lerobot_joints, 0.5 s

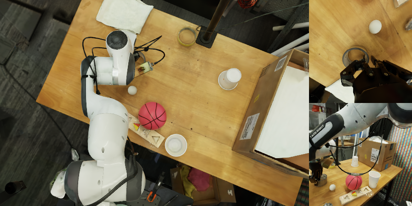R joints 18 31 3 -98 -1 130 -28, 629 234 37, -1 0 -100, -75 67 0, 26. Camera 368 -11 1361, 12 5 -99, 39 -92 0
{"j1.pos": 17.7, "j2.pos": 31.5, "j3.pos": 3.0, "j4.pos": -98.1, "j5.pos": -1.0, "j6.pos": 129.9, "j7.pos": -27.8, "grip.pos": 31}

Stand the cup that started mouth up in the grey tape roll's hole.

{"j1.pos": 16.9, "j2.pos": 26.0, "j3.pos": 3.2, "j4.pos": -97.2, "j5.pos": 0.2, "j6.pos": 123.0, "j7.pos": -27.4, "grip.pos": 31}
